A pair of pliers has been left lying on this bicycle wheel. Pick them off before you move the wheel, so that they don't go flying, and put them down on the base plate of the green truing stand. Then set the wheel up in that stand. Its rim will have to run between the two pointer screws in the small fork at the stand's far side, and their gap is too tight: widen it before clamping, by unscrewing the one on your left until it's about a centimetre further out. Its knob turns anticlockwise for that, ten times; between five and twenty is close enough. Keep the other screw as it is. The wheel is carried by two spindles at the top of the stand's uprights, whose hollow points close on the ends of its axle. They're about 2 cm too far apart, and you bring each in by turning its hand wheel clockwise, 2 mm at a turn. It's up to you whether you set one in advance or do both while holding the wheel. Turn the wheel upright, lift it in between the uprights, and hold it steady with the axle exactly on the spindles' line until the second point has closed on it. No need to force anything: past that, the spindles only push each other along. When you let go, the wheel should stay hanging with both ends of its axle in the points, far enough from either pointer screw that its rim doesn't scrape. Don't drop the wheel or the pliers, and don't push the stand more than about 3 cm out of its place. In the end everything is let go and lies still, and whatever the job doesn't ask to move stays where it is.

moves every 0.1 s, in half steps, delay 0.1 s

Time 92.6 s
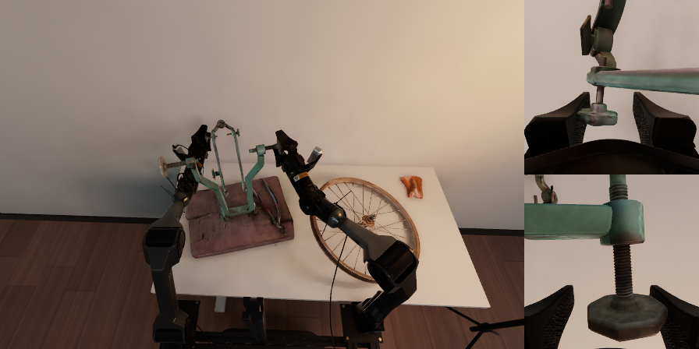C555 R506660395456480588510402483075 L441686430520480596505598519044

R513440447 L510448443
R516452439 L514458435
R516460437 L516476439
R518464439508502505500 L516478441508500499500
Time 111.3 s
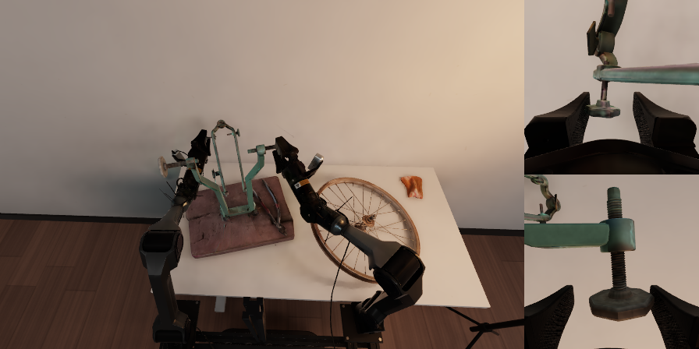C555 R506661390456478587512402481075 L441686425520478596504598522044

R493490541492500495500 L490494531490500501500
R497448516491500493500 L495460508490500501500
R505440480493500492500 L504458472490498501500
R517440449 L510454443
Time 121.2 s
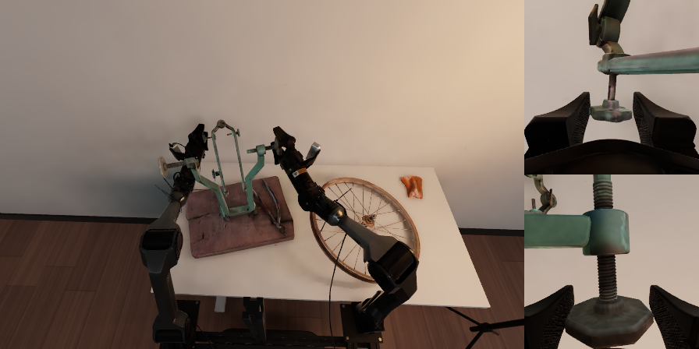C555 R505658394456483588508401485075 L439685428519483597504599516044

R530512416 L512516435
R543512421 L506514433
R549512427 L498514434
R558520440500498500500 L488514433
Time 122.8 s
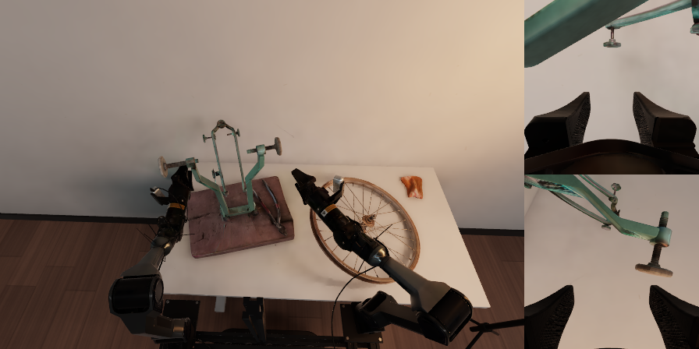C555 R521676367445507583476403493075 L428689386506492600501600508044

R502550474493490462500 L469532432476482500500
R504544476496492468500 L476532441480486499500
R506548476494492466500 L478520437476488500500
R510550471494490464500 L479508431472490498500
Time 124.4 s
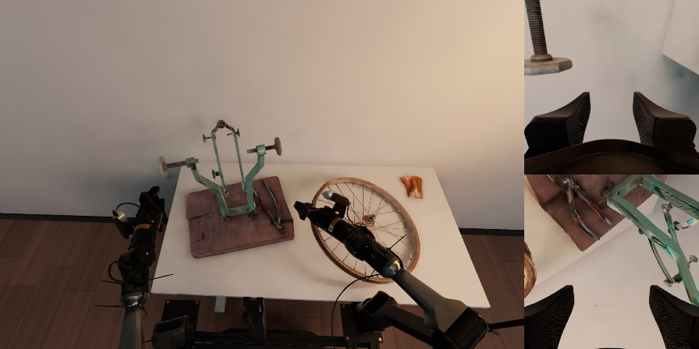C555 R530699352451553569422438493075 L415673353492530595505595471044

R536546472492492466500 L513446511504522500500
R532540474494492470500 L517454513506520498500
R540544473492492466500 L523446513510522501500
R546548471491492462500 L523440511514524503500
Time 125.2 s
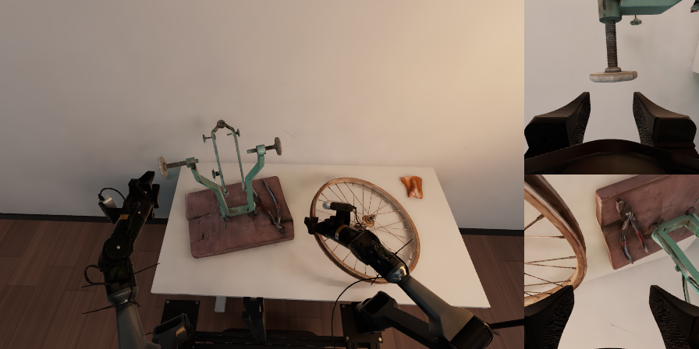C555 R541710344466572560407465489075 L419656354507520598498598480044

R528544492495496478500 L501510510
R512544505497498488500 L501512510
R505544510499498492500 L501512510
R499540514 L500510506
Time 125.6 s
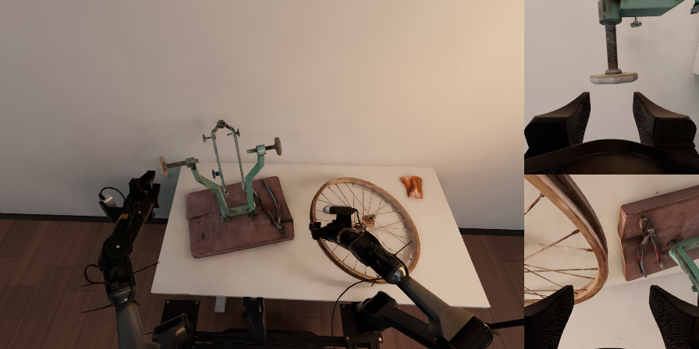C555 R544715343471576558405472489075 L419657355508520598498598480044

R499534512 L500506504
R499528512 L500504502
R501526510500500496500
R501526508
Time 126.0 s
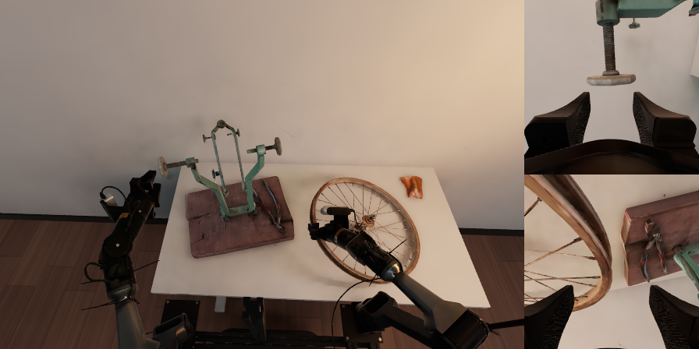C555 R544720345472577558404474488075 L419657355509520598499598480044

R501526508
R500524506
R500518504
R500514502
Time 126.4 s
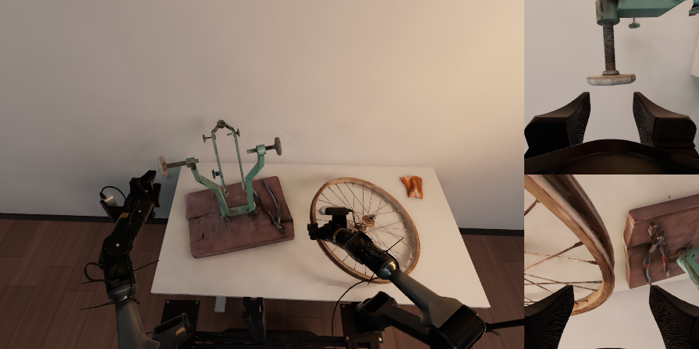C555 R544722346472577558404475488075 L419657355509520598499598480044

R500512502
R502512502
R502510500
R502510500
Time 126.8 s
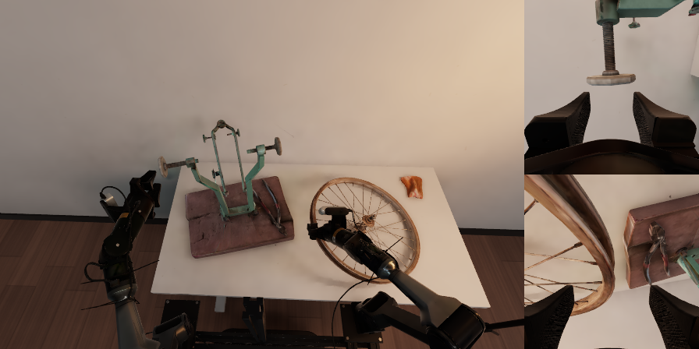C555 R544722346472577558404475488075 L419658355509520598499598480044

R500508500
R500506500
hold
hold
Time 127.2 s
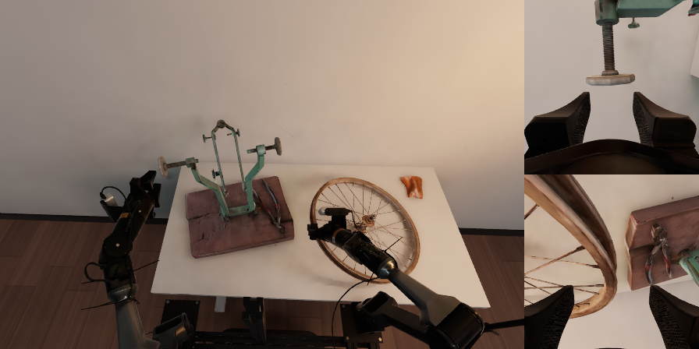C555 R544724346473577558404475489075 L419658355509520598499598480044

hold
hold
R497510508498498498467 L500500500500500500529
R495520514496498498467 L500500500500500500529
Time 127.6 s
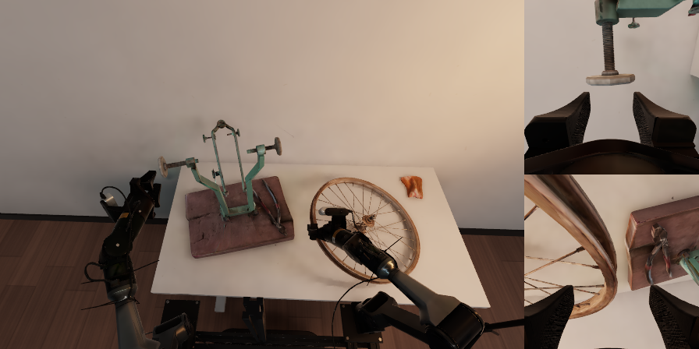C555 R544724346473577557404475488068 L419658355509520598499598480050

R491528521498498500480 L504502506498500500517
R490526525 L509504513
R489524523 L508506526
R491522521 L504502532
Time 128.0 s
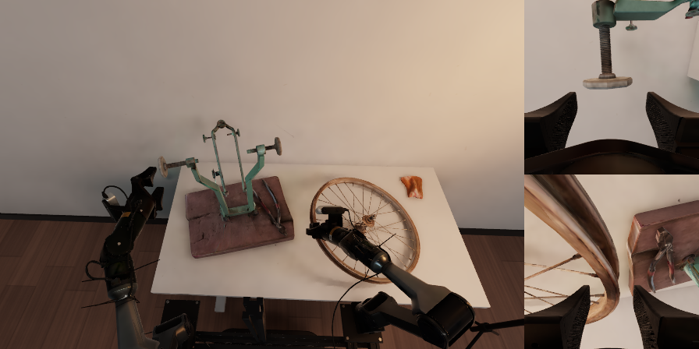C555 R542729350473578556404476487042 L420660357510522597499597478072

R493518516 L500496532
R497512510 L499490522
R499510508 L499488518
R499508508 L499488516
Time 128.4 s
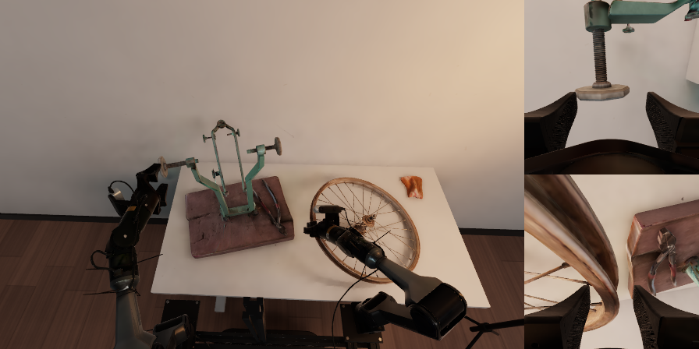C555 R541731351472578556404475487042 L421661361510523597499597477072

R499510510 L499488518
R499510510 L499488518
R499510510 L499490520
R501508508 L499492518
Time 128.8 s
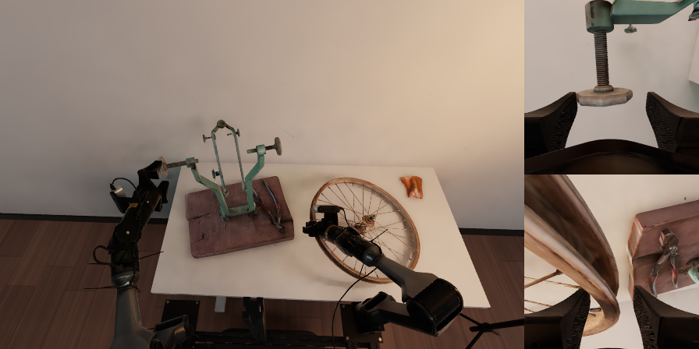C555 R541733352472578556404475487042 L421661363509523597499597477072

R500504506 L499492512
R502502504 L498492506
L500492504
L500494504
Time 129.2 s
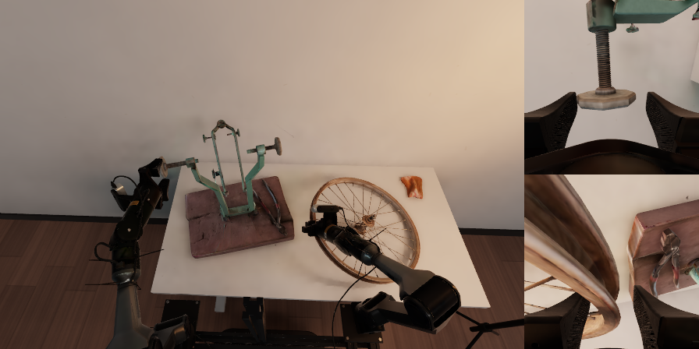C555 R540734353472578556404475487042 L421661365509522597499598478072

L498494502
L498494502
L498494500
L498494500
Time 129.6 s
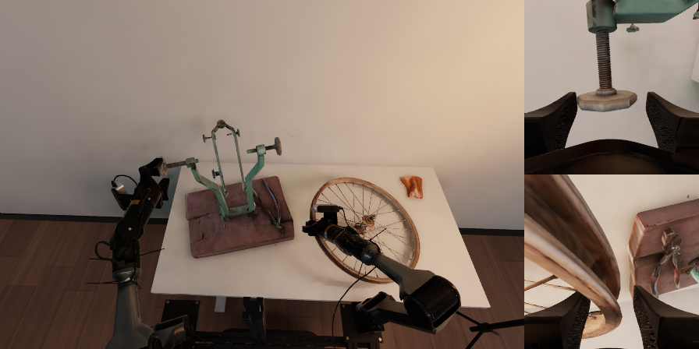C555 R541734353473578556404475488042 L421661365509522597499598478072

L500496498
hold
hold
R500500500500500500460
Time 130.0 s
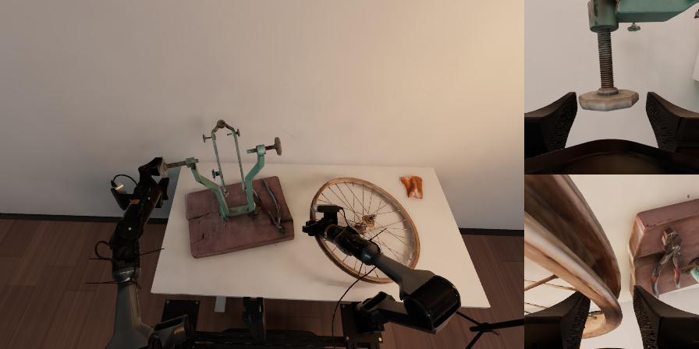C555 R541734353473578556404475488042 L421660365508522597499598478072

R500500500500500500460
R500500500500500500472
R500498500500500500484
R500498500500500500484
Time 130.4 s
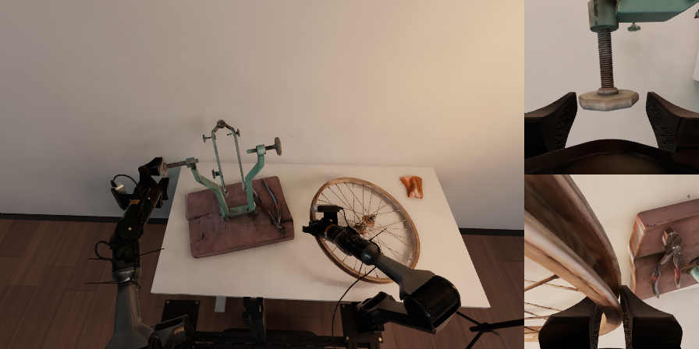C555 R541734353473578556404475488016 L421660365509522597499598478072

R500500500500500500484
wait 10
R500484500498500502490 L500490504
R500470498498502506490 L498480506
R500454498499502510490 L494466530
R500438500501502514490 L490464557
R498432506505504518490 L486456563
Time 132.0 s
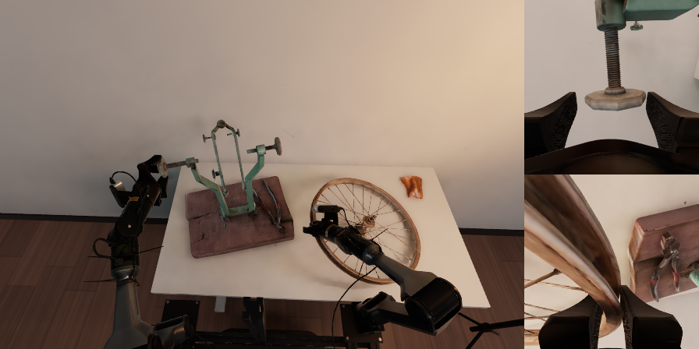C555 R541734351472580552404475488016 L421659368508524597498597477073

R495406512508506524490 L487460551506500498500
R493386514510508529490 L488462537512498497500
R491370515510510533490 L488460531516496497500
R489362513510510537490 L491484515516496499500
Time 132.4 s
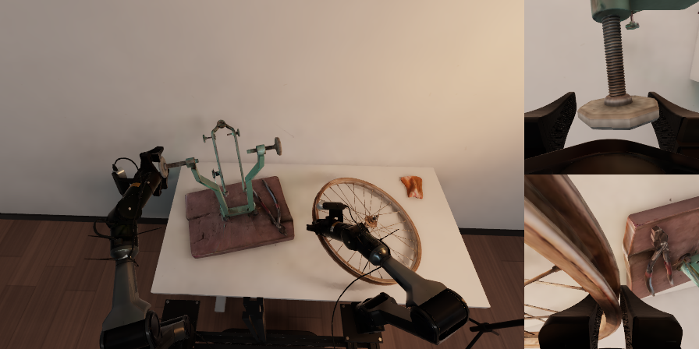C555 R542727350468580550406468490016 L419661376510529595497596471074

R489358511513508539490 L496510500514496499500
R489358509513508539490 L497532490512496499500
R488356507513508539490 L504536470506498498500
R488354505513508541490 L511532453
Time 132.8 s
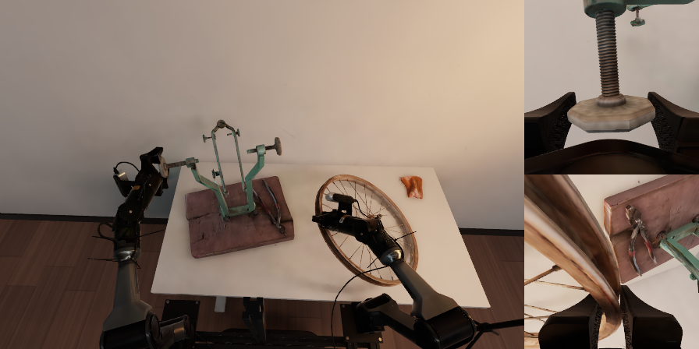C555 R542711350458575550411454495016 L419664375509522597498598478074

R488354505515508541490 L514520445
R490352501515508543490 L513522451
R488348499515508545490 L512524463494502500500
R488348497515508545490 L510526471492504501500
